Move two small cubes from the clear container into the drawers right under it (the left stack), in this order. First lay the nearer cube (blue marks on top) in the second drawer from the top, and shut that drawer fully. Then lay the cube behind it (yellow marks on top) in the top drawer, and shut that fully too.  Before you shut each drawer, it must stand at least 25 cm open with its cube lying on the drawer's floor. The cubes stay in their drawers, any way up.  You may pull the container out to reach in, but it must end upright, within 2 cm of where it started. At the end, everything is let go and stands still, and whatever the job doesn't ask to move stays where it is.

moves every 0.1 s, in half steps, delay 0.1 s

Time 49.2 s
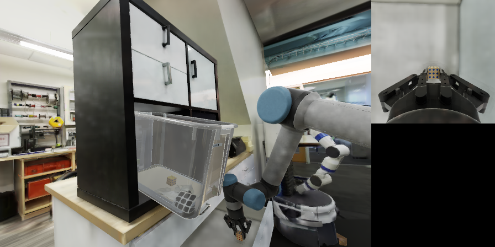C498 R563637447516598514579496439027

R502518501
R502512501
R502510501499500502514
R501508503499500502513
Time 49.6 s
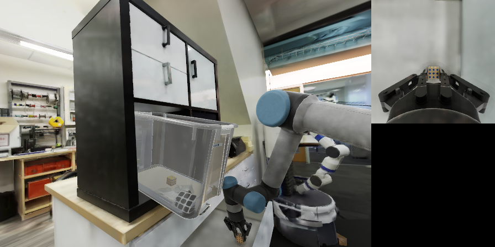C498 R563639447516598514579496439027

R501506503500500500513
R501504503500500500513
R501504503500500500513
hold
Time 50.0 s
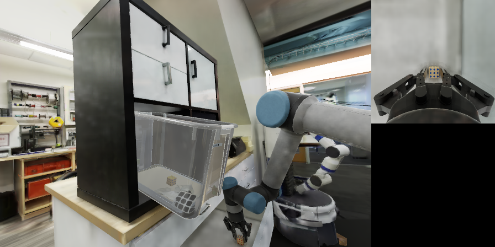C498 R563640447516598514579496439040

R502492501
R502480501
R502470501
R502460501
R502454501501500503500
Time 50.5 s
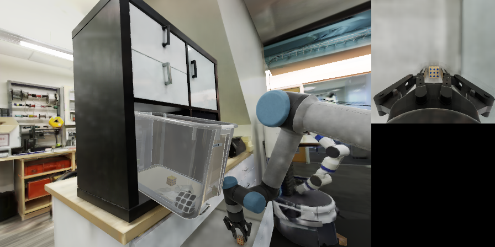C498 R563639447516598514579496439040

R502450501
R502448501504500506500
R504446500505500509500
R504444500505500509500
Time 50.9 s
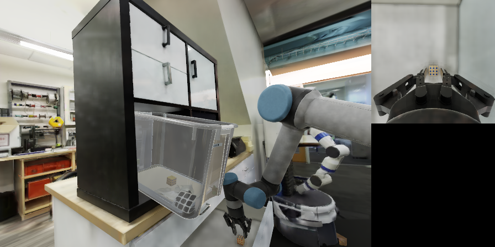C498 R563634447515598514580497439040

R504442500506500512500
R504442500506498512500
R504450502505500509500
R504450502505500509500
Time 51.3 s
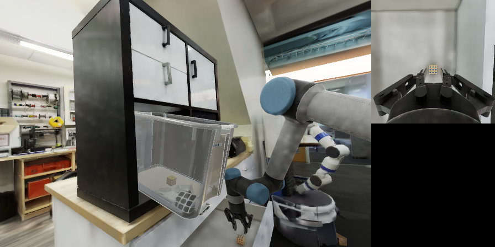C498 R564628446511598516580501440040

R504450502505500509500
R504448500506500512500
R504446500506500512500
R504444500506500512500
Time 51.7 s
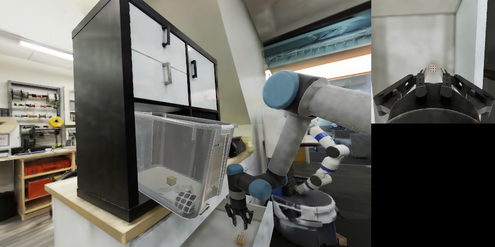C498 R564623446507598518580505440040

R503452499505500509500
R502462501504500506500
R502474501
R502482501
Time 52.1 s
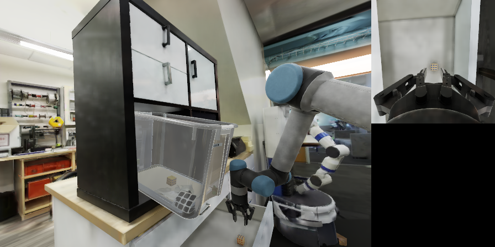C498 R565618446504598519579509440040

R501488503
R501490503
R501490503
R501492503
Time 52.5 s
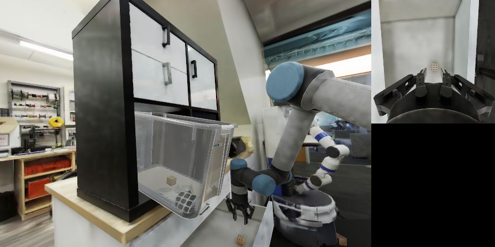C498 R565617446503598520579510440040

R501494503
hold
hold
hold
